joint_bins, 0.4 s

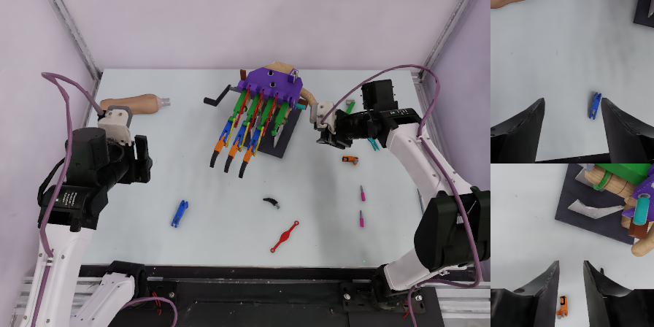R joints 9 89 73 -39 -43 -71, 368 -157 187, 32 73 -60, 92 -10 37, 25. L joints -5 47 62 -49 0 0, 242 284 268, 83 -10 -55, -11 -99 1, 62. Camera -174 18 958, 51 2 -86, 2 -100 -1

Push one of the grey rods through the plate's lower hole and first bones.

123 131 92 238 111 184 76 128 128 128 128 128 128 185
